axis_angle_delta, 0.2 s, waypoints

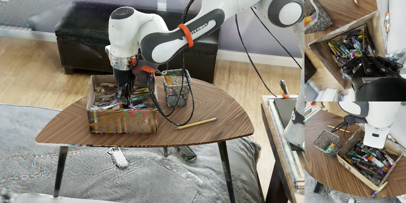R 684 101 79, 0 0 -100, 30 95 0, 7. Camera 600 1157 960, 0 -77 -63, -100 0 1

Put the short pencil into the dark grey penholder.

position: 0.8 -0.3 2.6; rotation: -0.01 -0.92 0.40 2.7; gripper: 0.0
